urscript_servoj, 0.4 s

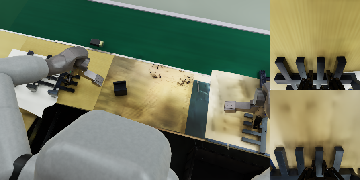R joints 80 45 -126 -51 14 10 55, 465 -491 15, -2 -25 -97, 100 -6 0, 14. L joints -81 41 124 -70 -3 38 -58, 460 419 23, 1 43 -90, -100 -1 -2, 32. Camera -1 -49 1025, 44 12 -89, 25 -97 0
servoj([1.4035, 0.7877, -2.1978, -0.8984, 0.2372, 0.1697, 0.9515]) # right
rq_move(204) # right
servoj([-1.4207, 0.7094, 2.1589, -1.2283, -0.0536, 0.6568, -1.0208]) # left
rq_move(140) # left

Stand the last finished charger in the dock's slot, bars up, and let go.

servoj([1.3999, 0.7844, -2.1965, -0.8958, 0.2371, 0.1694, 0.9585]) # right
rq_move(244) # right
servoj([-1.4934, 0.7369, 2.1683, -1.3113, -0.0362, 0.6885, -1.0778]) # left
rq_move(137) # left
